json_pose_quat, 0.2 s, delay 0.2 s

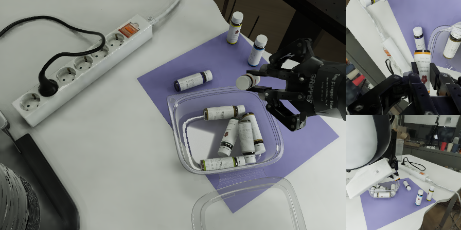R 466 39 123, 13 -79 -60, 48 58 -66, 21. Camera 756 163 555, -30 -34 -89, -75 66 0
{"arm": {"position": [0.466, 0.039, 0.123], "rotation": [0.170, 0.196, 0.872, -0.415], "gripper": 0.021}}

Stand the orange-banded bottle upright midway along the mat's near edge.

{"arm": {"position": [0.426, 0.036, 0.115], "rotation": [0.247, 0.362, 0.788, -0.433], "gripper": 0.000}}
